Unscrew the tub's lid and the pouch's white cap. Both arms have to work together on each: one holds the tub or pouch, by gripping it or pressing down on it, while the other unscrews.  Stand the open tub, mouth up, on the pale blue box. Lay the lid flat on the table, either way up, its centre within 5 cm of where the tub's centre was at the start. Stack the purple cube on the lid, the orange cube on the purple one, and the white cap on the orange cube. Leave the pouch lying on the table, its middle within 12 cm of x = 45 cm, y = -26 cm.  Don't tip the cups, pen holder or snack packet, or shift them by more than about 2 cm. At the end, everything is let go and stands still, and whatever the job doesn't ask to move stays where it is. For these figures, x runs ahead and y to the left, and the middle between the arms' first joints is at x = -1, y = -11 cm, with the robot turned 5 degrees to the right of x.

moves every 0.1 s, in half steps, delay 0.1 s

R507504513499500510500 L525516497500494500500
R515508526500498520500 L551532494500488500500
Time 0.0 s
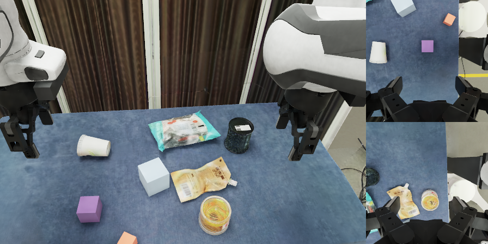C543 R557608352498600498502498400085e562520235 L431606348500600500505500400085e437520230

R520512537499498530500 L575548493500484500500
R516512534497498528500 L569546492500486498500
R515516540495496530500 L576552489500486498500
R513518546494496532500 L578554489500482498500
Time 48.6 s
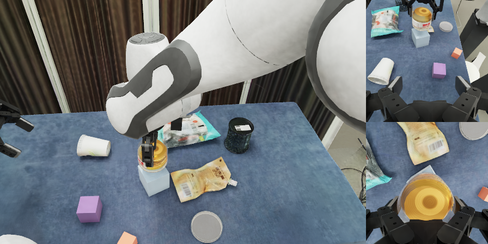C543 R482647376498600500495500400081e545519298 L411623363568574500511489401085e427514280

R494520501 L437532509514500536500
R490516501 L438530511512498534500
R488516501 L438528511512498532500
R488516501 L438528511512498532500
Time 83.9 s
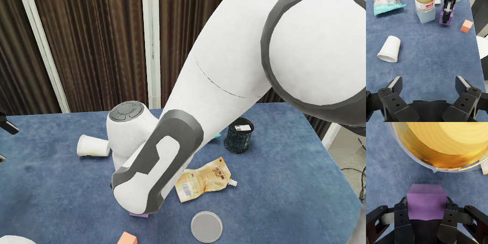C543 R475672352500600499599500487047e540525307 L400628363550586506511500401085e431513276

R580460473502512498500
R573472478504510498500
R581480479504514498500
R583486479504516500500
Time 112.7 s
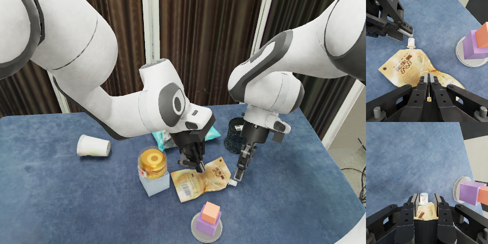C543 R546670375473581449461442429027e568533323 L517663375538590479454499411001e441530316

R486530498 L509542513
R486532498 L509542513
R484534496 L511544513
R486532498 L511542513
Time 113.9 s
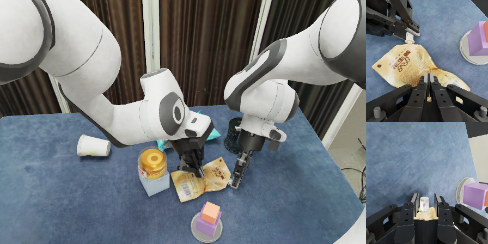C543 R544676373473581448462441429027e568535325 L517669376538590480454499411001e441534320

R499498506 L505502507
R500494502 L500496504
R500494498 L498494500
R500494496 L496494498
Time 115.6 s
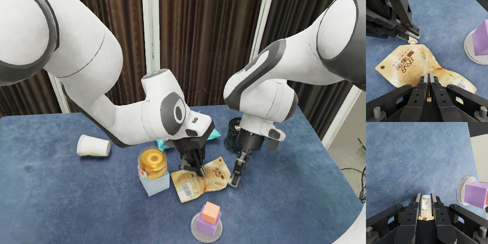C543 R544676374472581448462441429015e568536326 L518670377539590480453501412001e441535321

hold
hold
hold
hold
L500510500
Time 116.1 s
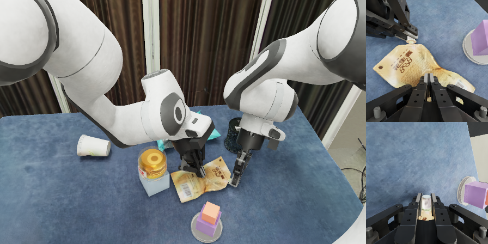C543 R544676374472581448462441429015e568536326 L518670376539590479453500412001e441535321

L500520500
L500530500
L502538502
L503536506
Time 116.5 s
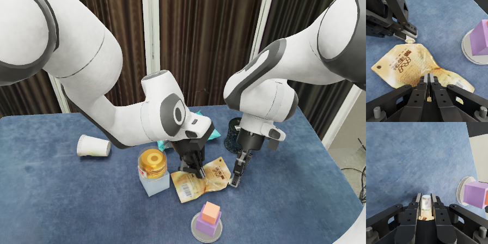C543 R544675373472581448462441429015e568535326 L518670376538590479453499412001e441535321

L505532509
R502502502515500494490 L509528511
R502500502528500485490 L509526513
R502498498541498479490 L511526513
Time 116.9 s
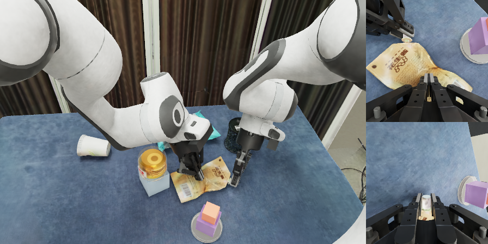C543 R544676374473582450461443427015e567534325 L517672375538590478453498412001e441536322

R501494492545498475490 L511526513
R503494490547498473490 L509524511
R503496488547498473490 L509518511
R503496488545498473490 L509514509
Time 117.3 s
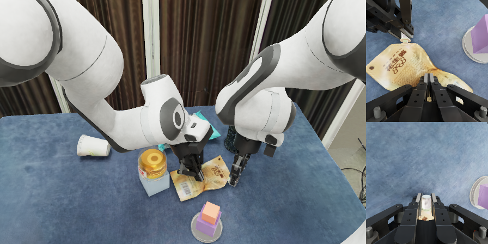C543 R543676375483594470456466417015e563528317 L517673375538590479453499412001e442536322

R503494488545498473490 L509512509
R503494488543498473490 L507512509
R503494488543498473490 L507512509
R503494488543500475490 L507512509
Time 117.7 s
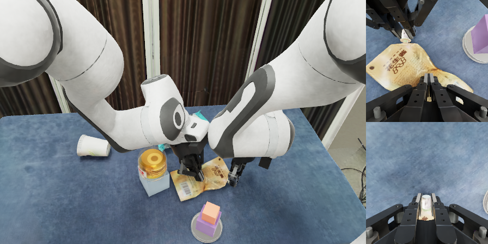C543 R543676375496600494453493412015e558523310 L517673375538590479453499412001e442536322

R503496490543500477490 L507512509
R503496490543500477490 L507512509
R503496492545500477490 L505512511
R500496498547498475490e238568449 L505512511
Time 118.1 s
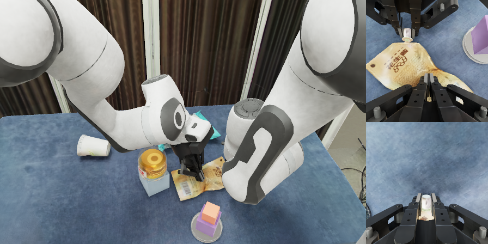C543 R544676373508598515453517413015e551522307 L518673375538590479453499412001e442537323

R499498506554496470490e169620421 L503514510
R500498514560494465490e126672390 L501514510
R501492522569490458490e108718352 L501512512
R505488529563488459490e152706355 L503508510
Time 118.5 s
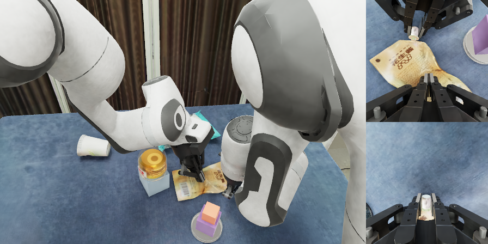C543 R543677370513596526450528418015e533526303 L518674375538590479453499412001e442537323

R507488529555488462490e206692365 L501508510
R517488524542486465490e273668387 L501508510
R526488521529486473490 L501508510
R532490518518488484490 L503508508
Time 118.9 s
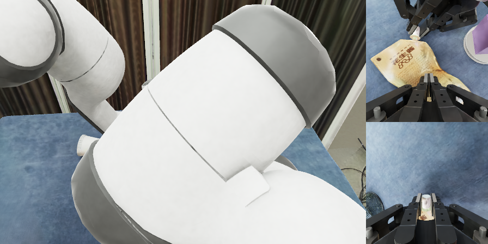C543 R543677369523587543455549425015e502541291 L518674375538590479453499412001e442537323

R530490520509492491490 L503508508
R530490520507496493490e489520511 L501508508
R530490520505496493490 L501508508
R532492518505496493490 L501508508
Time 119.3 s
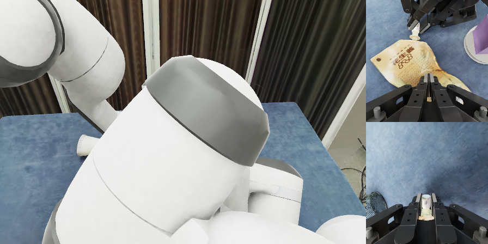C543 R545676369525584548459554426015e495549287 L518674376539590479453500412001e442537323

R531494514505496495490 L501508506
R529494513505496495490 L500508504
R526496515503496494490 L500508504
R522496519503496492490e494514515 L500508504
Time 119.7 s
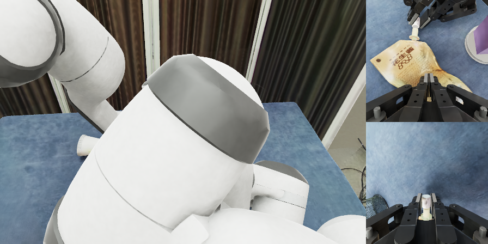C543 R548676368525584548458554427015e495549287 L518674376539590479453500412001e442537323

R520496522503494492490 L500508504
R516496522503494492490 L500508504
R516496522503496494490 L500508504
R516496522503496494490 L500508504
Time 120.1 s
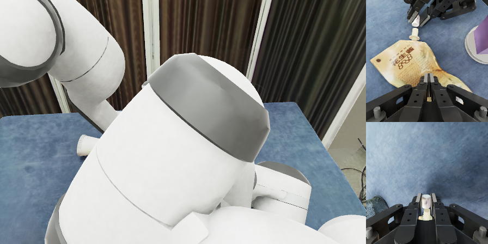C543 R549676368525584548459554427015e495549288 L518674376539590479453500412001e442537323

R512498518503496494490 L500508504
R508500515 L500508504
R503502510 L500508504
R499502510 L500508504
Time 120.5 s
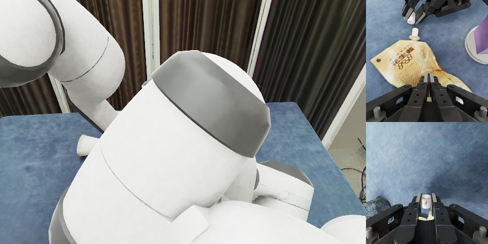C543 R550675369526583549461555426015e495549289 L518674376539590479453500412001e442537323

R499502508 L500508504
R501502506 L500508504
L500508504
L500508504
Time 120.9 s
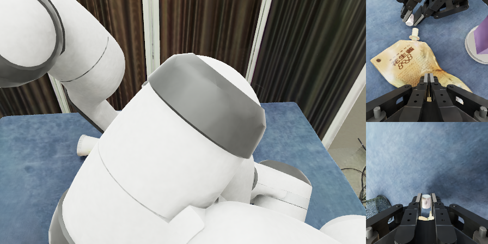C543 R550675370526583549462556426015e495550289 L518674376539590479453500412001e442537323

L500508504
L500508504
L500508504
R496500498 L500508504
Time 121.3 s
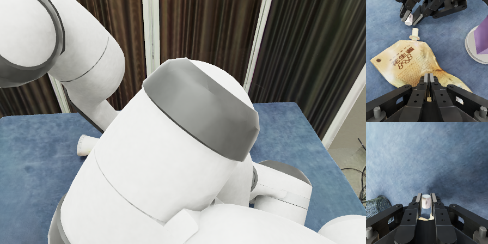C543 R551675370526583550463556426015e494551289 L518674376539590479453500412001e442537323

R496500498 L500508504
L500508504
L500508504
L500508504
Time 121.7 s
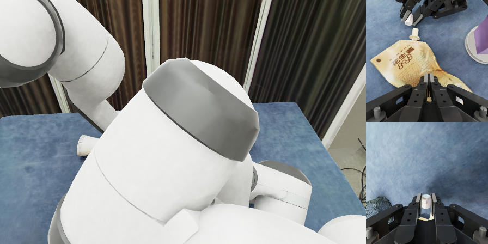C543 R551675370526583550462556427015e494551289 L518674376539590479453500412001e442537323

R496468498 L498474504
R496438498498502502490 L498440504
R493434491490510503490 L484414498500502500540
R487446474479516506490 L471390491500502500540
R479470457470518513490 L460380479498502502540
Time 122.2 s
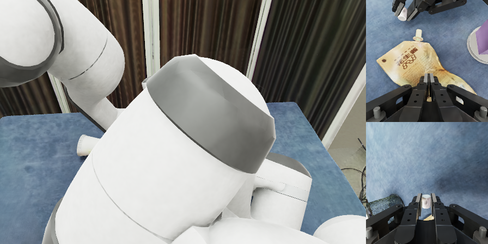C543 R552668374531580551462560430015e497546285 L518671378539590480453501412008e441536322

R474486451466520518490 L447376472498500502540
R473494453463520520490 L440378459498500502540
R475496459461520520490 L435382450496500502540
R474496461462520518490 L432388444496500502535
